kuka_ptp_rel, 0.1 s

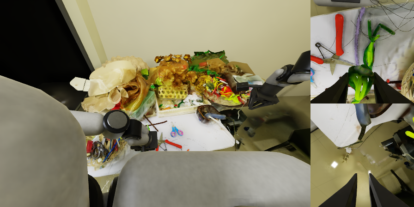R joints -107 66 -116 -87 36 24 -57, 390 -408 214, -1 1 -100, 89 -46 -1, 16. L joints -69 73 -104 -145 -62 -8 -62, 241 106 113, 14 2 -99, -5 100 1, 34. Torso joints 539. Base. Camera 63 61 574, 69 0 -72, 0 -100 0

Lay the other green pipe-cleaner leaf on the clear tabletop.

R: GRIP(17.0)
L: PTP_REL {A1 1.27, A2 -4.88, A3 -2.55, A4 4.45, A5 -0.34, A6 3.21, A7 0.87}
L: GRIP(0.3)
